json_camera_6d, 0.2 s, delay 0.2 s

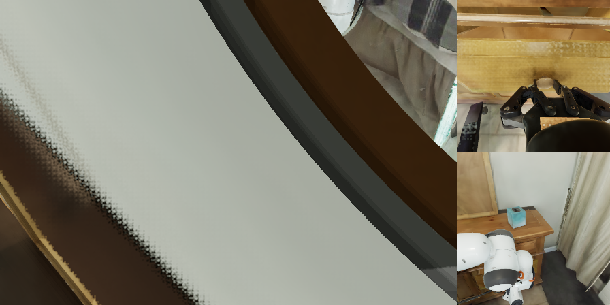R 27 156 1377, -63 77 2, -67 -56 48, 47. Camera 752, 0 -66 -76
{"arm": {"position": [0.027, 0.156, 1.377], "rotation": [-0.387, -0.292, -0.875, -0.671, -0.561, 0.484], "gripper": 0.047}}

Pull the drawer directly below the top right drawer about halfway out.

{"arm": {"position": [0.068, 0.126, 1.400], "rotation": [-0.374, -0.305, -0.876, -0.675, -0.558, 0.483], "gripper": 0.006}}
